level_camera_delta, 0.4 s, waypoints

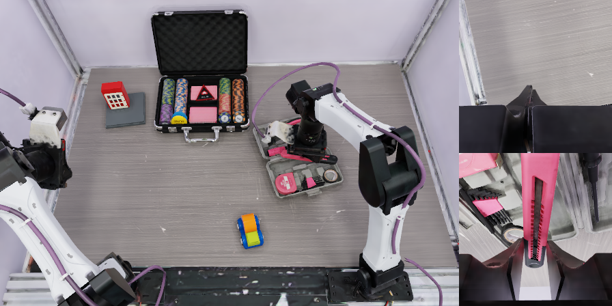R 219 896 499, 0 100 -2, 11 2 99, 24. L -371 696 357, 10 75 66, 99 1 -16, 0. Camera 971, -2 87 49, 100 2 0

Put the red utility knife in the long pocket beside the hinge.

R480523518500455500487 L500500500500500500500
